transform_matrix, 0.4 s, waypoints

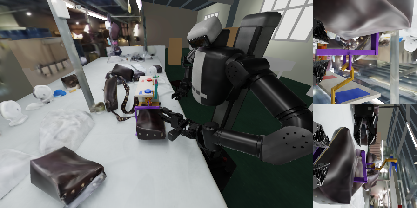R 177 -183 180, 74 67 0, 67 -74 0, 27. L 346 37 218, 57 -82 0, 0 0 100, 28. Camera 482 658 662, -15 -84 -52, -98 18 -1
right matrix: -0.001 0.672 0.740 0.177 0.005 -0.740 0.672 -0.183 1.000 0.004 -0.003 0.180; gripper: 0.027
left matrix: 0.819 0.005 0.573 0.346 0.573 0.004 -0.819 0.037 -0.006 1.000 0.001 0.218; gripper: 0.028

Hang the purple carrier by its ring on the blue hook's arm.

done
